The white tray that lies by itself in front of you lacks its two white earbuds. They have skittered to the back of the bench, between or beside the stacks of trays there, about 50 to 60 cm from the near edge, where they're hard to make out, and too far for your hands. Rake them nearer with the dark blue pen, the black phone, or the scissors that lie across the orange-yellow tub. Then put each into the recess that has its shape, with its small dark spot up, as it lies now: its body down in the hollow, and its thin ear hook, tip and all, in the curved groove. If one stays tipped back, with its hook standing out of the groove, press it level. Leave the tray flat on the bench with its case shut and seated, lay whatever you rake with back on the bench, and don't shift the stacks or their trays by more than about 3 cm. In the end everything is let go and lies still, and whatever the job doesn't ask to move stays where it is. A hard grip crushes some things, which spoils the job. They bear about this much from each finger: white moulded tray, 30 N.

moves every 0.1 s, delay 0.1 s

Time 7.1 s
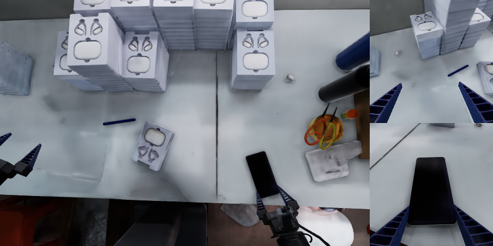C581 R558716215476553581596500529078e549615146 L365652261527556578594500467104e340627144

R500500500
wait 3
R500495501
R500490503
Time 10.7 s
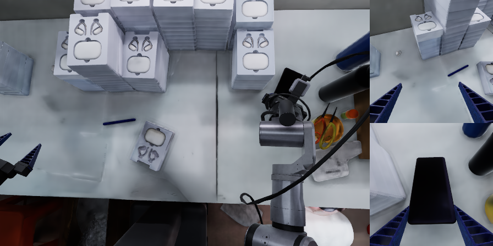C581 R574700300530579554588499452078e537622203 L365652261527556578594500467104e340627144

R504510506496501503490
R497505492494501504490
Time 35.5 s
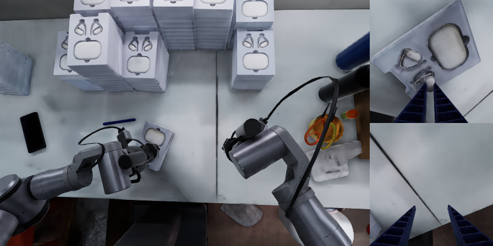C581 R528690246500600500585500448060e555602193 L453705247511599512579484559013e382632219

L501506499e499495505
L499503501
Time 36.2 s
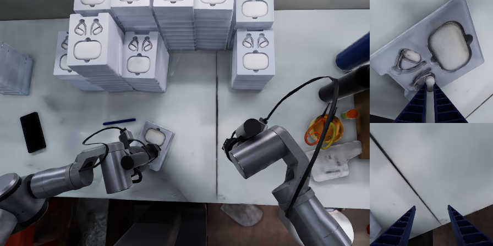C581 R528690246500600500585500448060e555602193 L453707246511599511580484558013e382631220

L500500500501500500510
L500500499500501500506
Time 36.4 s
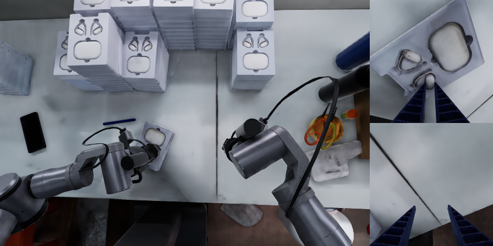C581 R528690246500600500585500448060e555602193 L453707247511599512579484558023e382631220

hold
L500497500
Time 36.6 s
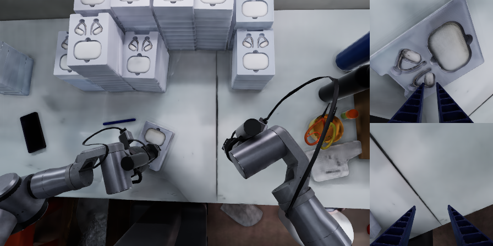C581 R528690246500600500585500448060e555602193 L453707246511599512580484558023e382631220

L500493501
L499484501500500500540
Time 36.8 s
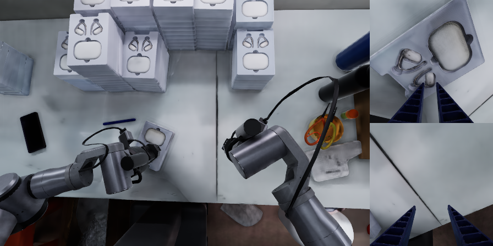C581 R528690246500600500585500448060e555602193 L453706246511599512580484558023e382630221

L497478501500500500540
L494474503501500500540e489488510
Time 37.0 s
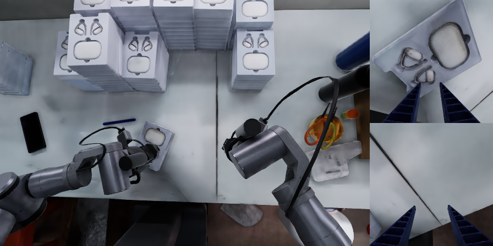C581 R528690246500600500585500448060e555602193 L452702246511599511580485558055e380629222

L490473503501500499525e486487510
L491479503501501500513
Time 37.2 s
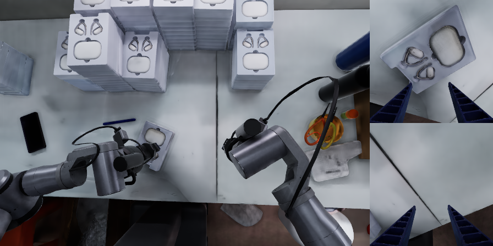C581 R528690246500600500585500448060e555602193 L450697247511599512579484559076e378627224

L494485502
L498492501
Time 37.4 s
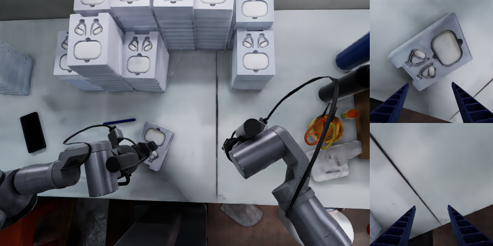C581 R528690246500600500585500448060e555602193 L448694247511599512580484558079e377626225

L499497501
hold
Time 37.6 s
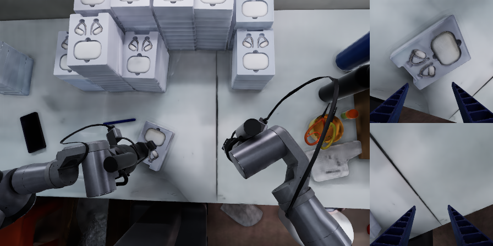C581 R528690246500600500585500448060e555602193 L448693247511599512580484558079e376625225

hold
hold
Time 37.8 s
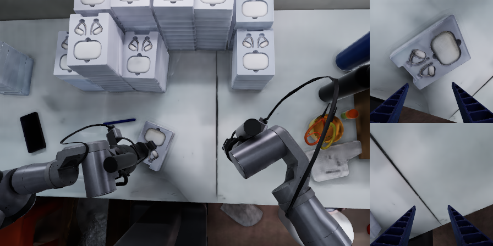C581 R528690246500600500585500448060e555602193 L448693247511599512580484558079e376625225

hold
hold
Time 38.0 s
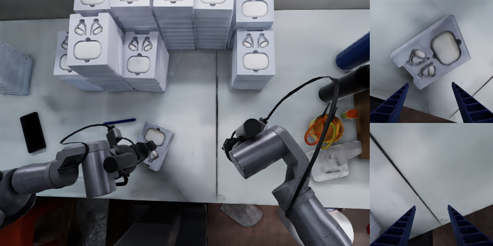C581 R528690246500600500585500448060e555602193 L448693247511599512580484558079e376625225

hold
hold
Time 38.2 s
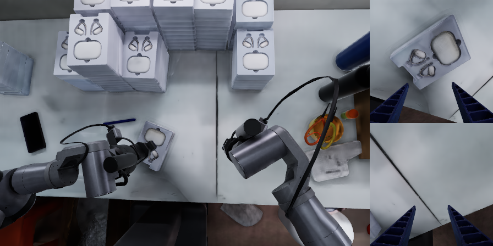C581 R528690246500600500585500448060e555602193 L448693247511599512580484558079e376625225

hold
hold
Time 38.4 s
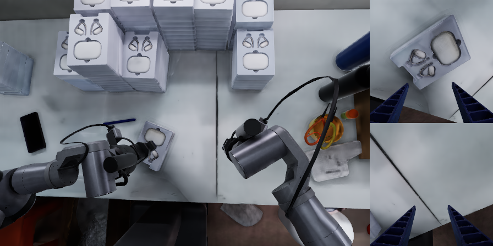C581 R528690246500600500585500448060e555602193 L448693247511599512580484558079e376625225

hold
hold
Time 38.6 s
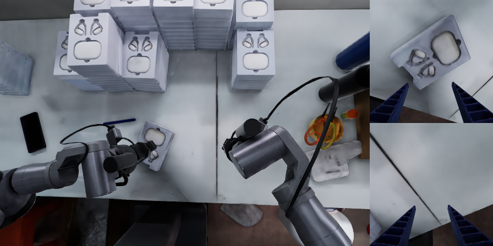C581 R528690246500600500585500448060e555602193 L448693247511599512580484558079e376625225

hold
hold
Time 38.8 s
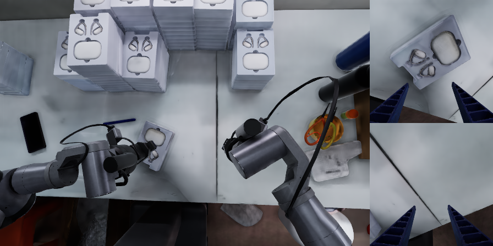C581 R528690246500600500585500448060e555602193 L448693247511599512580484558079e376625225

done
